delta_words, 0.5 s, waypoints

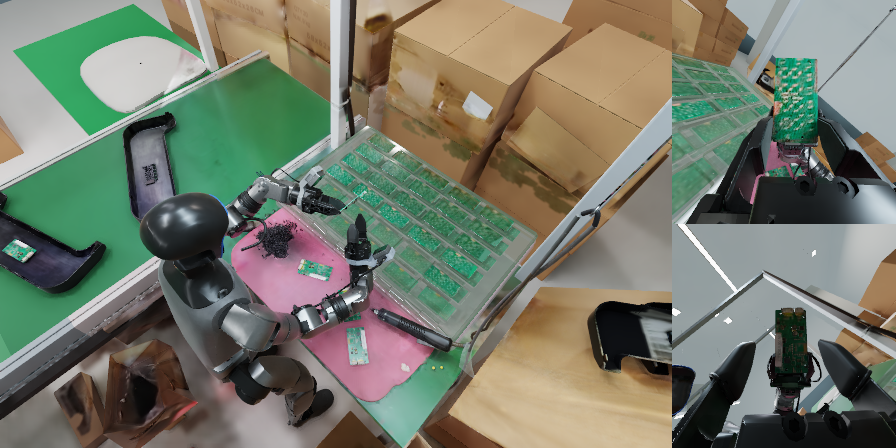R 50 771 523, -7 -78 62, 30 57 76, 67. L 9 763 557, 92 -3 -38, -32 -60 -73, 47. Camera 1000, 0 83 56, 100 0 0

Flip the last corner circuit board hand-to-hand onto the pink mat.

R left 4 down 1 away 6 tipaway 0 open 1 L left 1 up 8 away 1 tipnear 1 tipright 3 close 7
